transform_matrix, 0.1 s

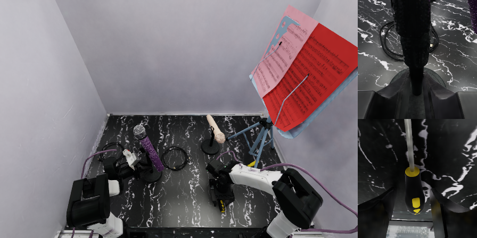R 159 -129 15, -5 1 -100, 5 -100 -1, 45. L 308 222 91, 50 -86 -10, -86 -51 6, 17. Camera -108 71 885, 69 0 -73, 0 -100 0
right matrix: 0.997 0.053 -0.050 0.159 0.053 -0.999 0.011 -0.129 -0.049 -0.014 -0.999 0.015; gripper: 0.045
left matrix: 0.102 -0.857 0.505 0.308 -0.056 -0.511 -0.858 0.222 0.993 0.059 -0.100 0.091; gripper: 0.017

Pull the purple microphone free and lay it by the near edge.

right matrix: 0.994 0.085 -0.062 0.160 0.088 -0.995 0.052 -0.124 -0.057 -0.057 -0.997 0.049; gripper: 0.046
left matrix: 0.072 -0.903 0.424 0.291 -0.030 -0.427 -0.904 0.213 0.997 0.053 -0.058 0.089; gripper: 0.000
